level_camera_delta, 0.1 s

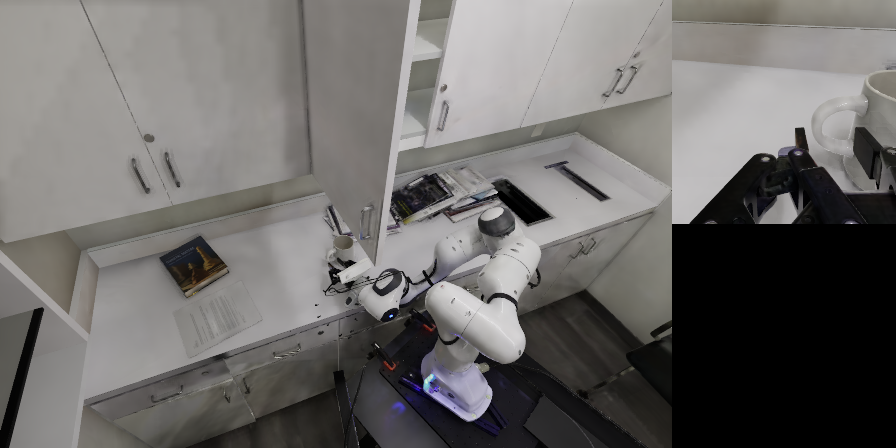R -6 1104 877, -56 19 81, 82 -1 57, 41. Camera 1185, 0 71 71, 100 0 0

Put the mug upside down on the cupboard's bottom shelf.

R486515518499496500499
